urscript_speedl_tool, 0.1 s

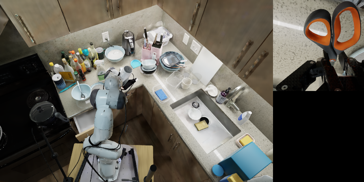R -165 1371 992, -31 92 24, -67 -3 -74, 25. Camera 1604, 1 83 55, 100 -1 0

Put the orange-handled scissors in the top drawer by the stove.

speedl(in_tool([0.049, 0.134, -0.036, -0.04, 0.10, -0.01]), a=5)
rq_move(255)
